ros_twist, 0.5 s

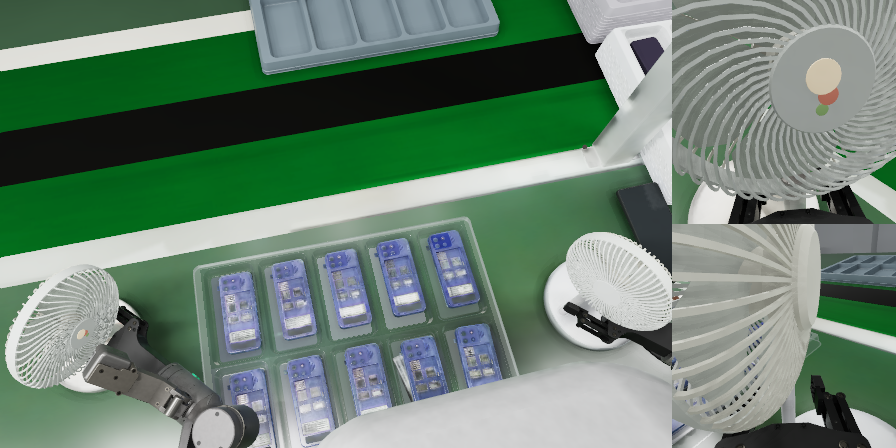R 270 -329 91, 67 74 -6, 73 -67 -11, 44. L 355 376 99, 71 69 -14, 70 -68 21, 44. Camera 123 68 887, 38 -7 -92, -18 -98 0

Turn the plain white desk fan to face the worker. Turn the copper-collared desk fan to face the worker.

right_twist: {linear: {x: -0.043, y: -0.099, z: -0.013}, angular: {x: -0.08, y: -0.01, z: -0.03}}
right_gripper: {position: 0.062}
left_twist: {linear: {x: -0.090, y: -0.087, z: 0.041}, angular: {x: 0.00, y: -0.01, z: 0.00}}
left_gripper: {position: 0.062}
